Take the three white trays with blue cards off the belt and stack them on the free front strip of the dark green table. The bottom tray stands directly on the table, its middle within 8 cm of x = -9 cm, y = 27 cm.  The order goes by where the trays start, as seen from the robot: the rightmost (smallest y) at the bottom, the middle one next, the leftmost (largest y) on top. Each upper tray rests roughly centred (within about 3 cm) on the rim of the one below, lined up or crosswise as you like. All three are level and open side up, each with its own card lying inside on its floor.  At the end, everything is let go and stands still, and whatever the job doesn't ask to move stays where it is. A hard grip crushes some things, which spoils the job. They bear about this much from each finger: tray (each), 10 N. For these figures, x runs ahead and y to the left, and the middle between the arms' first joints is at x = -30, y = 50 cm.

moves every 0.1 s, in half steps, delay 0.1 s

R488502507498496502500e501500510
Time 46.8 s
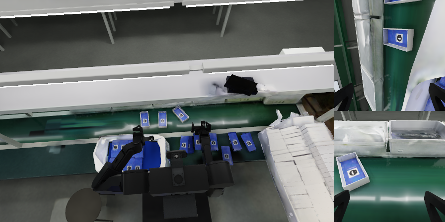C560 R557815399492534594600501508099e577815281 L445800375496558581507581442099e390786287

R458506525494488506500e506500538 L498496502
R413512551485476509500e509496581 L498496502
R373512572479464509500e514490623 L498496502
R355514577474456504500e519476649 L498496502
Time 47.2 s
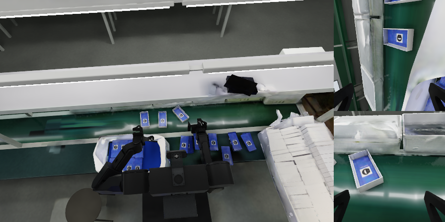C560 R545817405480540589598508519099e578815290 L445800375496558581507581442099e390786287

R355522569468454496500e520458664 L498496502
R370530560463454486500e519438672
R402534552460456473500e519418672
R449532551460464463500e518400661
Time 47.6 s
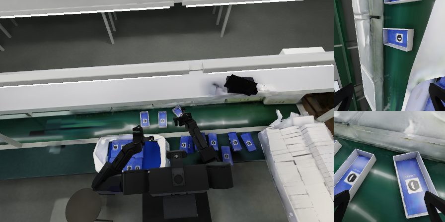C560 R515820417454561565587514547099e581806322 L445800375496558581507581442099e390786287

R497528552463474458500e519388645
R535520552465484456500e516382623
R565510554471494456500e516386599
R577500549476502462500e513400575
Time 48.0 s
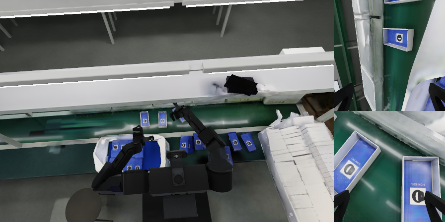C560 R512823425464585537579507561099e583785349 L445800375496558581507581442099e390786287

R572494539482506471500e511422551
R552496525489506481500e508452529
R527500512497502492500e505480510
R512504503
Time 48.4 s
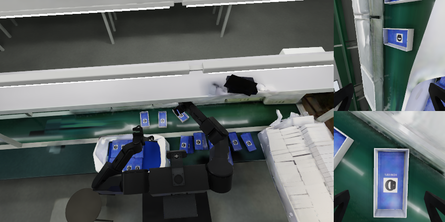C560 R521822431479593528580500559099e584772359 L445800375496558581507581442099e390786287

R510504501
R510504501
R510504501
R510504501
R508502503
R504500500
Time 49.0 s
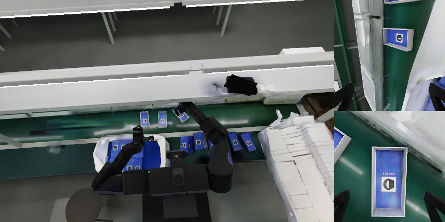C560 R523822431480594528580500559099e585771359 L445800375496558581507581442099e390786287

hold
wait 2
R496512500
R492526497500502500500
R490544493
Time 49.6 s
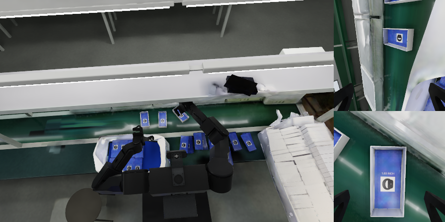C560 R523823432480594528581499559099e585771359 L445800375496558581507581442099e390786287

R487554489
R485566485
R487566487496500500500
R495560492
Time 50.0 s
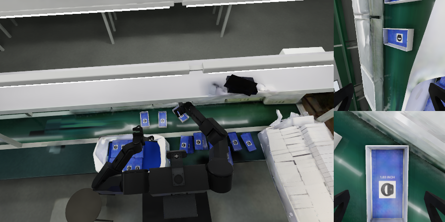C560 R523829432480594529582500558099e583773359 L445800375496558581507581442099e390786287

R497554492
R500546494
R502536496
R502524498
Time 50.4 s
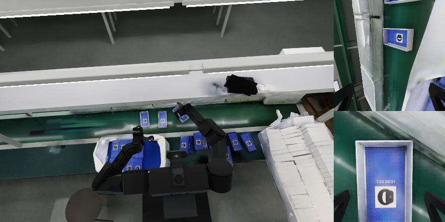C560 R524838432480594529582500557099e580774358 L445800375496558581507581442099e390786287

R496514496
R490508495
R486506495
R486506495
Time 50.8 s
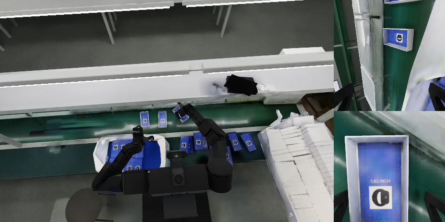C560 R525840433480594528583500556099e580775358 L445800375496558581507581442099e390786287

R486506495
R490506495
R498506496
R502506496
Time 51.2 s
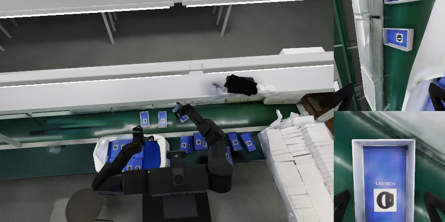C560 R523840433480594528582500557099e579775359 L445800375496558581507581442099e390786287

R502506496
R502504496
hold
hold
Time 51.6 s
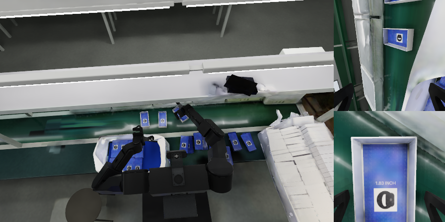C560 R523840432480594528582500557099e579775358 L445800375496558581507581442099e390786287

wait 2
R500498500500500500495 L500484502498500498500
R498498500500500500495 L500466502
R498498500500500500495 L497434512493498492500
R500500500500500500495 L499416512485498481500
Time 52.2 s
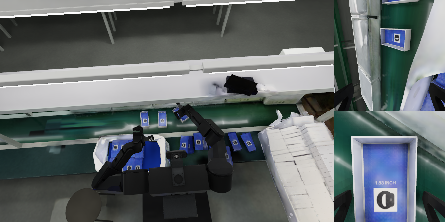C560 R523840432480594528582500557094e579775358 L446799374498564577510577436099e390785289

R500498502500500500495 L494402528485492479500
R498498502500500500495 L498416526475488476500
R500498502500500500495 L505432544475484478500e484432591
R500498502500500500495 L527452548472484474500e474400595
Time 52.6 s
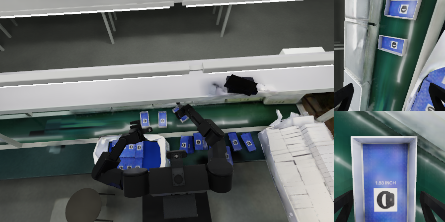C560 R523840432480594528582500557087e579775358 L448784375507575566523563426099e389780301

R500498502500500500495 L531476550471480480500
R500498502500500500495 L533492552471478482500
R500498502502500500495 L549508549469476476500e521448579
R500500500500500500495 L555508556475472478500
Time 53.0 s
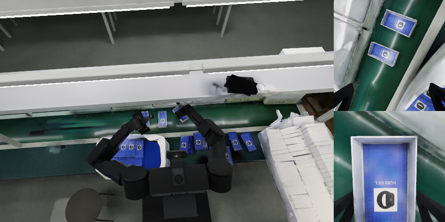C560 R523840432480594528582500557078e579775358 L457778385515586549548536420099e387763321

R500500500500500500495 L561510552477472481500
R500498502500500500495 L567514550475470480500e549472579
R500500500500500500495 L561516550479466487500e551466575
R500500500500500500495 L553514555483462491500
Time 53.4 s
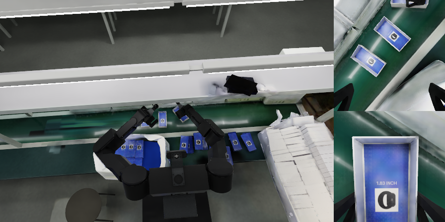C560 R523840432480594528582500557070e579775358 L468780395519591537571514431099e395759335

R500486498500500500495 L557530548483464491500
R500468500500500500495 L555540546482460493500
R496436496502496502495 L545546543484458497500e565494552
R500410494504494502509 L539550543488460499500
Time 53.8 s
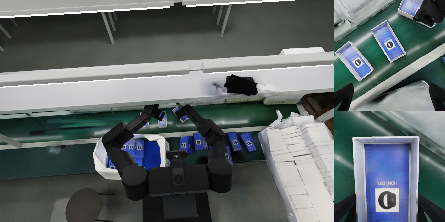C560 R523840431482595526582500557069e579775358 L476785402516594530587501451099e405757345

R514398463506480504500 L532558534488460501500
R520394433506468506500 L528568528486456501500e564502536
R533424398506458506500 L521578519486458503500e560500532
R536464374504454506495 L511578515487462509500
